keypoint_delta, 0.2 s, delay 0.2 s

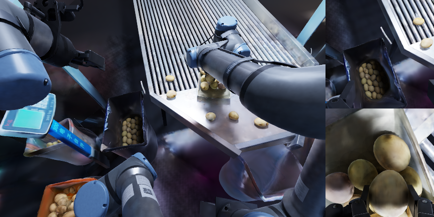R 224 673 571, 0 100 -1, -83 0 56, 48. L -253 337 350, 10 89 45, 99 -2 -17, 87. Camera 755, -6 87 49, 100 7 0

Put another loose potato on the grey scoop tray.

R500505500466501522533500477 L500500500504500499496500501
